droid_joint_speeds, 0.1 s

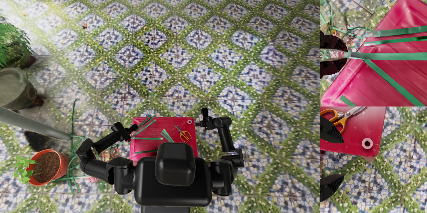R joints -16 -34 8 -98 -73 88 -36, 419 -303 136, 26 4 -96, 17 -99 0, 67. L joints -32 64 -65 -110 39 69 -13, 295 344 59, 0 0 -100, -79 -62 -1, 13. Camera 28 57 1399, 41 0 -91, 1 -100 0

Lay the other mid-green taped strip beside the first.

[0.00, 0.00, 0.00, 0.00, 0.00, 0.00, 0.00, 0.28, -0.20, 0.22, -0.58, -0.25, -0.76, -0.43, -0.47, 1.00]
